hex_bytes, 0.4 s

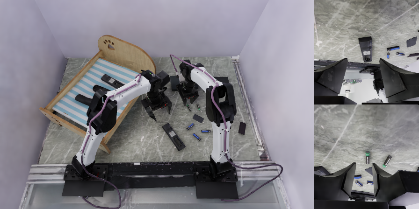R 185 912 546, -2 100 5, 93 0 36, 37. L 35 863 440, 19 98 -9, 87 -12 48, 73. Camera 958, 1 86 50, 100 -2 0

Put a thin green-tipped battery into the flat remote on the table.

8047F98027FD7FE80793B8027FD7FD8047F77FD298
